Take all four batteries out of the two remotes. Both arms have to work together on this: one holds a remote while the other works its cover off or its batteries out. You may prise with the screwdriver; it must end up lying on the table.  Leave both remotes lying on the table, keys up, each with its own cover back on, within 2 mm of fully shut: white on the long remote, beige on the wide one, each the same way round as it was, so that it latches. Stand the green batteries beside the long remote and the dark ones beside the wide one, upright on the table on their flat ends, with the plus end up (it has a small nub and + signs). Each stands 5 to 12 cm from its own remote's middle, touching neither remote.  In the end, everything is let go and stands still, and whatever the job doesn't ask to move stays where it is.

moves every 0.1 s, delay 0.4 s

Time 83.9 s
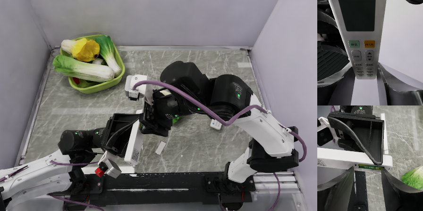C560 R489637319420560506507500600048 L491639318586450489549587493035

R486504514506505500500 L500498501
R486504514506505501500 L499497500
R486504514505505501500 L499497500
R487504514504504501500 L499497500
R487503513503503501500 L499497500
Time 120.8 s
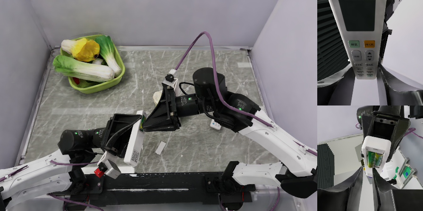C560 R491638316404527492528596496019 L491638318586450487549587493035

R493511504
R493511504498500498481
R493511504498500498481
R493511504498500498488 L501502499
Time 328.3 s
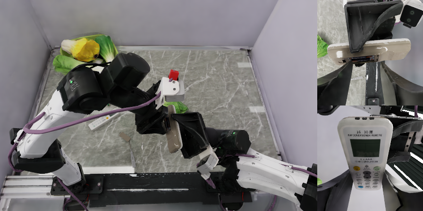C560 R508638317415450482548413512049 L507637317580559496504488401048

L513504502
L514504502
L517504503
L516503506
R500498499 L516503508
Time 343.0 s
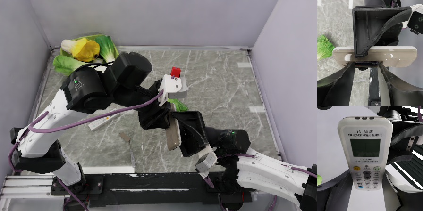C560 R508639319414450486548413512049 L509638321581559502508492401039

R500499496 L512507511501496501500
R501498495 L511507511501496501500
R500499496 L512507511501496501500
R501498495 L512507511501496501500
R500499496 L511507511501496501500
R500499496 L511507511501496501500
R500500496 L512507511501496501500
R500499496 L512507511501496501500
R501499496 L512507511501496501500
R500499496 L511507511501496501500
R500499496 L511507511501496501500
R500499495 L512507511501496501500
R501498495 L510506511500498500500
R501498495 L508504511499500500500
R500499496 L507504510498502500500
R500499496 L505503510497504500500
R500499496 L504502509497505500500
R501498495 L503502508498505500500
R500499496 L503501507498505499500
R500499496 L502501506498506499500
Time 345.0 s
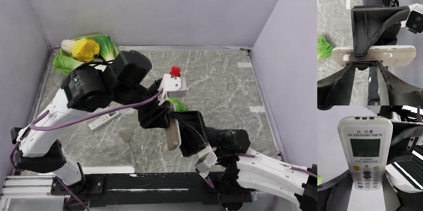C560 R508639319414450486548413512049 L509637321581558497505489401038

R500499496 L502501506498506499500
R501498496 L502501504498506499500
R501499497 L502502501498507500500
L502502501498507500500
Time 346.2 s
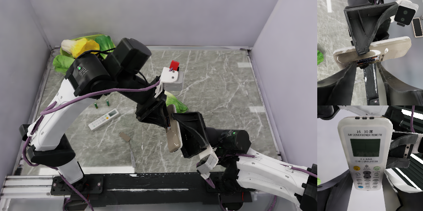C560 R508638317415450483549413511049 L508636320581555479489479403035

R499501502 L503504505
R499501502 L503504505
R499501502 L503504505
L503503504
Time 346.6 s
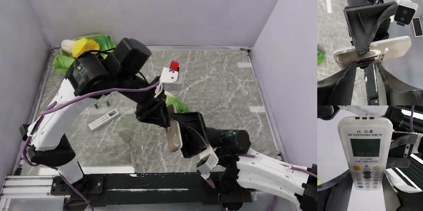C560 R508638318415450483549413511049 L508636320581555479489480403035

L503503504
L503503503
L503502503
L503503503
L503502503
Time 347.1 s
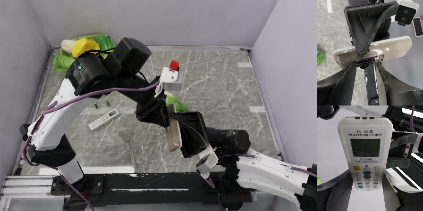C560 R508638318415450484549413512049 L508637321581555479489480403035

L503502503
L503502503
L503502503
L503502503
L503502503
L502501501
L500500499
L498499498
L497498497
L497498495502497501513
L497498493504494501513
L497498492505492501510
R501499498 L498497494507489501500
R502497498 L499495493506488500500
R502496499 L499494493506487500500
R503496500501501502490 L498493494504489499500
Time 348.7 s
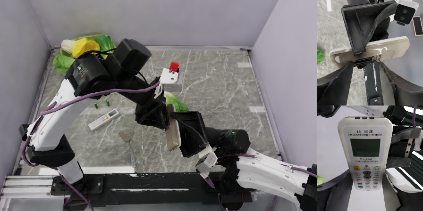C560 R508639319414451485547413513049 L507638320580557482491482402047

R503495501501502503490 L498493496502492498500
R502496502500502502490 L498492497500494498500
R501497503 L497493497499496497500
R502497502 L497493496499497498500
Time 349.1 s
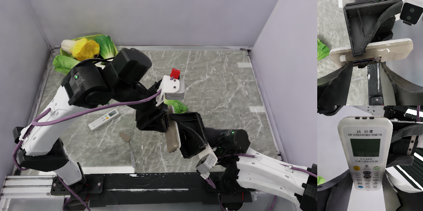C560 R507640318414452483546412513049 L508638319579560492499488401047

R502497502 L497493496499497498500
R502497501 L497493495499498498500
R501498501 L496494495
L496495496
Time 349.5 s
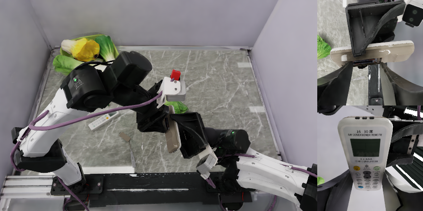C560 R508639318414452483547413513049 L508638319580560495502490401047

R500500502 L496496497
R500501503 L496498498
R499502503 L495499498
R499502503 L495499498
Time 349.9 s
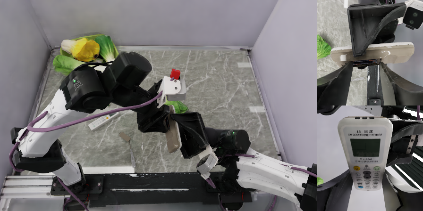C560 R508639317415451482548413513049 L508637318581559497504489401047

R499502503 L496499498
R500502503 L496500498
R500502503 L496501498
R500502503 L497501498
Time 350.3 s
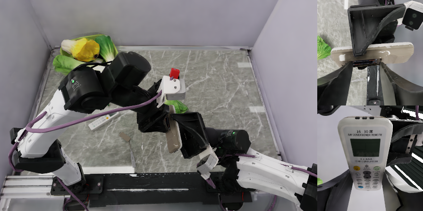C560 R508638317415450482548413513049 L508637318581558497504489401047

R500502503 L497501497
R499502503 L497501497
R500502503 L497502498
R500502503 L497502498
R500501502 L498501498
R500501502
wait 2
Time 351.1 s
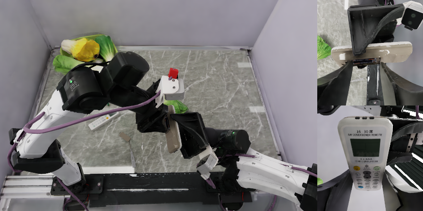C560 R508639317415451482548413513049 L508636318581558497504489401047

hold
hold
L502501501
L503502501
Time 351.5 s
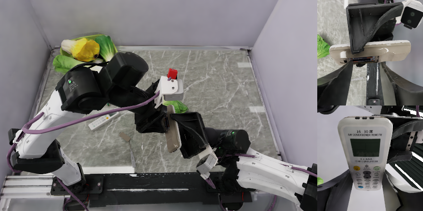C560 R508639317415451483548413513049 L507636318581559497504489401047

L504502502
L505503502
L505503502
L505503502
L505502502
L505502502
L504502502
L504501502
L504500502
L503498501
L502499501
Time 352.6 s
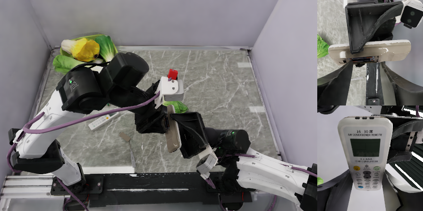C560 R508639317415451483548413513049 L507637318581559497504489401047

hold
hold
hold
hold
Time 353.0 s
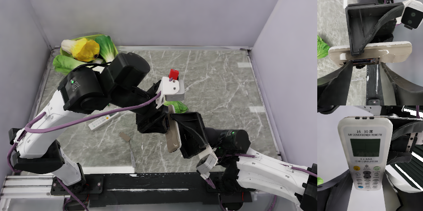C560 R508639317415451483548413513049 L508637318581559497504489401047

L500502501
L500502502
L500502502
L500502502
L500502502
L500502502
L499502502
L499501502
L500501502
L500501501
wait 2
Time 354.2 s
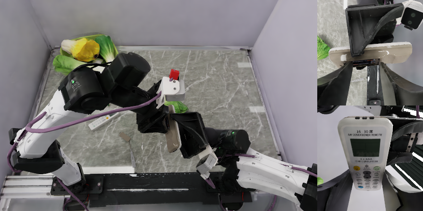C560 R508639317415451483548413513049 L508637318581558496503489401047

hold
L499501502
L499502504
L499502503
L499501502
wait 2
L499499500
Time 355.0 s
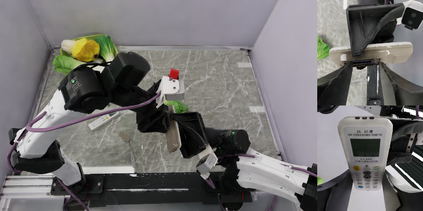C560 R508639318415451483548413513049 L508637319581558496504489401047

L498498500
L498498498
L499498497
L499498497
L499498497
L499498497
L499498497
L499498498
L498498499
L498498499
L498498499
L498498499
L499498499
hold
R499502501
R499502501
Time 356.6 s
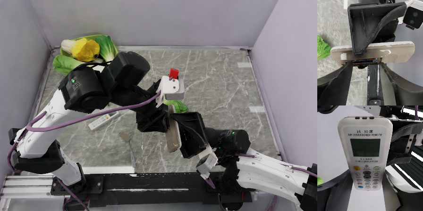C560 R508638317415450483548413513049 L508637319581559497504489401047

R499502501
R499502501
R499502501 L502500498
R499502501 L502499496
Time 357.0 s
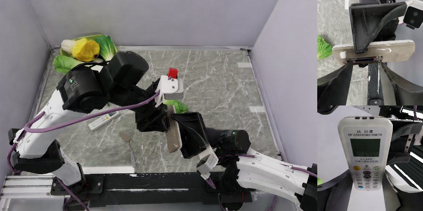C560 R508638317415450483548413512049 L507637319581558497504490401047

R499502500 L503499497
R499502501 L503500498
R499502501 L502500501
R499502501
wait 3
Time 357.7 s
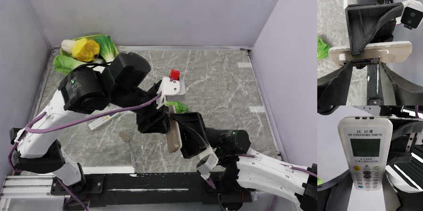C560 R508638317415450483548413512049 L508637318581559496503489401047

hold
hold
hold
L501500501
L501501502
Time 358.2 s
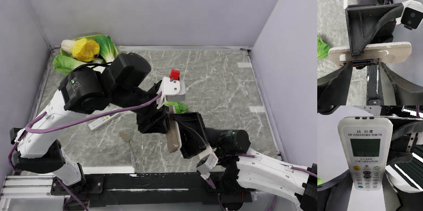C560 R508639317415451483548413513049 L508637318581559497504489401047

L500501502
L500501503
L501502503
L501502502
L501502502
L501502502
L501502502
L501501502
hold
R501497500
R501497499
R501497499
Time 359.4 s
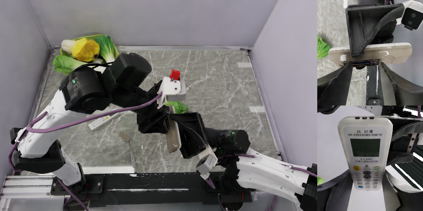C560 R508639318414451483547413513049 L508638318580559497504489401047

R501497498
R501497499
R501497499
R501497499
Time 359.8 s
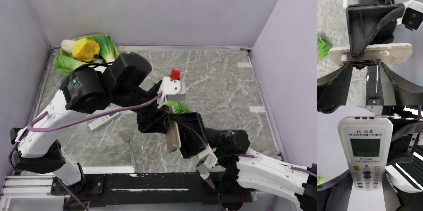C560 R508640318414451484547413513049 L508638318580559496504488401047

R501497499
R500497498 L501499501
R500497498
R500498498 L500499502
R500498499
R500498499
R500498499
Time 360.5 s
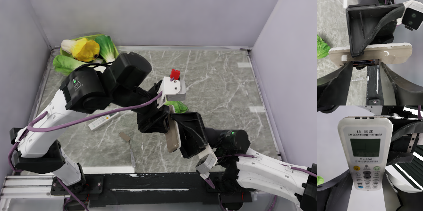C560 R508639318414451484547413513049 L508638318581559496504489401047

R500498499
hold
hold
hold
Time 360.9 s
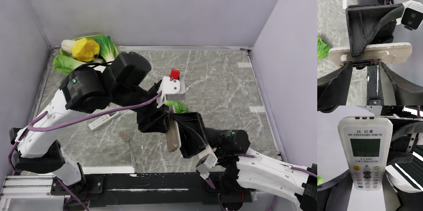C560 R508639318414451484547413513049 L508638318581559496503488401047

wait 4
L500500501
hold
L502502502
L505504502
L508505502
L510507503
L512508503
L515509503
L514510505
L514510507
L513510510
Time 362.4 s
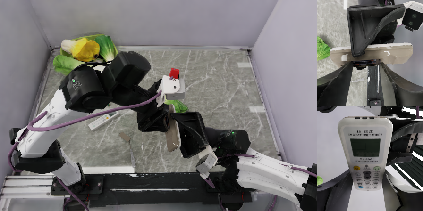C560 R508639318415451484548413512049 L508637319581558496503489401047

R500501498 L513510511
R500501498 L513510513
R500501498 L513511514
R500501497 L513510513
R500501497 L513510512
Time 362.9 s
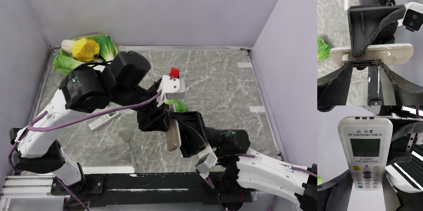C560 R508639318415450485548413512049 L509637319582558497504489401047

R500501496 L513510511
R500501496502498500490 L513511510
R500501495502498500490 L513511510
R500501495502498500490 L513511510
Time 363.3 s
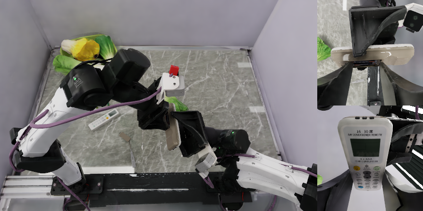C560 R508639319414450487549414513049 L509637321582557496503488401047

R500501495502498500490 L513510510
R500501495502498500490 L513511510
R500501495502498500490 L513510510
R500501496502498500490 L513511510
R500501496502498500490 L513511510
R500501495502498500490 L513511510
R500500495502498500490 L513510510
R500500495502498500490 L513510509501500502507
R500501495502498500490 L513510508501500502507
R500501495502497500490 L513511508501500502505
R499501494502497499490 L512511509
R499501494502497499490 L512511510502499502490
R500501494503497500490 L512511511502499502490
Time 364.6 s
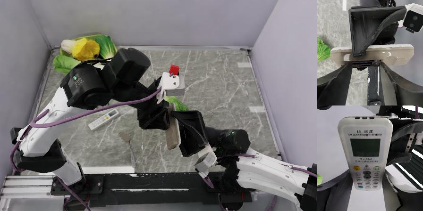C560 R508638320415450488549414513049 L509637320582557495503487401053

R499501494502497499490 L511511511503497502493
R500501495502497500490 L510509509503496502500
R501500494502497500490 L511509508502496502500
R500501495502497500490 L510509509502496502500
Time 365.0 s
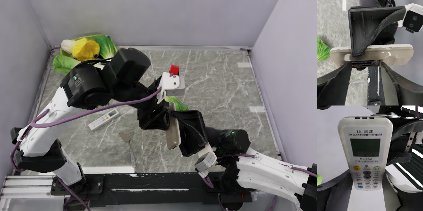C560 R508638320415450487549414513049 L509637321582557496503488401047

R501500494502497500490 L510509510502496502500
R500500494502497500490 L510509509502496502500
R501499494502497500490 L510509509502496502500
R500500494502497500490 L510509509502496502500
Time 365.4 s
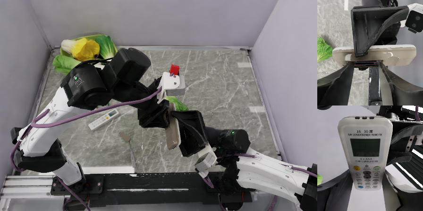C560 R508639320414450487549414513049 L509637321582558497504489401043

R500500494502497500490 L510509509501497502500
R500500494502497500490 L510509509501497502500
R500500494502497500490 L510508509501497501500
R500500494502497500490 L510509508501497502500
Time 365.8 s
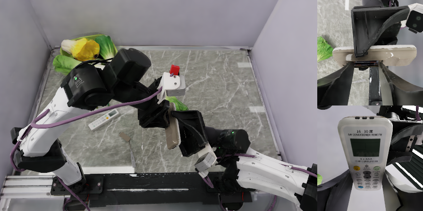C560 R508639320414450487549414512049 L509637322582558498504490401043

R500500494502497500490 L510509508501497502500
R500500494502497500490 L510509508501497502500
R501500494502497500490 L510509508501497502500
R501500494502497500490 L510509508502495502500
R501500494502497500490 L511509508503493502500
R500500494502497500490 L510509509503493502500
R500501494502497500490 L510508509503494502500
R500501494502497500490 L510508509501495501500
R500500494502497500490 L510508509501495501500
R500500494502497500490 L510508509501495501500
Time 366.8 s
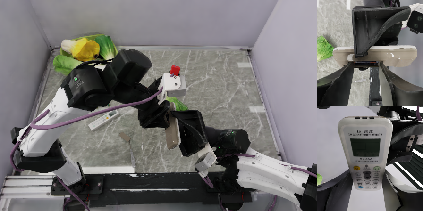C560 R508639320414450487549414512049 L509637322581558500507491401043

R500500494502497500490 L510508509501495501500
R500500494502497500490 L510508509501495501500
R500500494502497500490 L510508509501495501500
R501500494502497500490 L510508509501496502500
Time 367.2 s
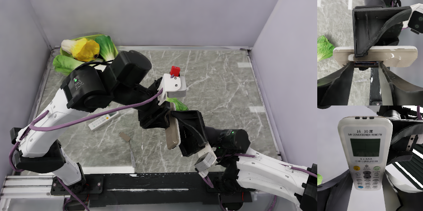C560 R508639320414450487549414512049 L509637322581558501507492401043

R501500494502497500490 L510508509501496502500
R501499494502497500490 L510508510501496502500
R500500494502497500490 L510508509501495501500
R500500494502497500490 L510508509501495501500
R500500494502497500490 L510508509501496502494
R500500494502497500490 L510508510501495502494
R500500494502497500490 L510508511501495502495
R500500494502497500490 L510509511501495502500
R500500494502497500490 L510509511502495502500
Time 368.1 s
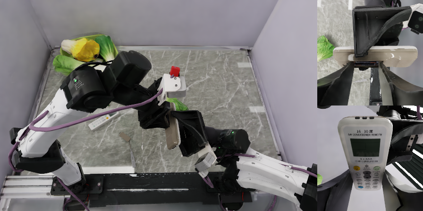C560 R508639320414450487549414512049 L509637322581558501507492401043

R500500494502497500490 L510509511502495502500
R500500494502497500490 L510508511502495502500
R501500494502497500490 L510508511502495502500
R501500494502497500490 L510508511501495502500
R500500494502497500490 L510508510501495502500
